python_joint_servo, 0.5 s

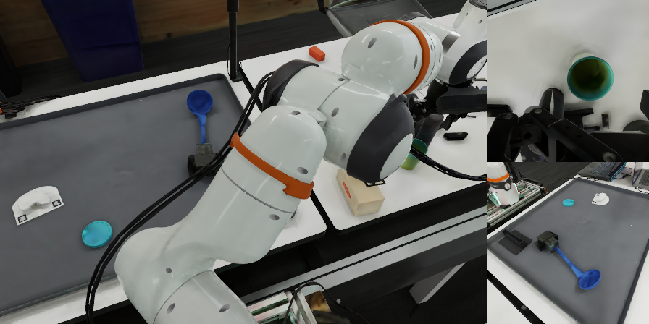R joints -66 46 -2 -67 1 115 -51, 294 -700 141, -4 -2 -100, 30 95 -3, 87. Camera -207 -11 869, 60 -22 -77, -34 -94 0
arm.servo_j([-1.150, 0.801, -0.027, -1.176, 0.017, 2.003, -0.888])
arm.gripper.move(0.087)

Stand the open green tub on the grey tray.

arm.servo_j([-1.164, 0.829, -0.005, -1.199, 0.043, 2.049, -0.924])
arm.gripper.move(0.088)
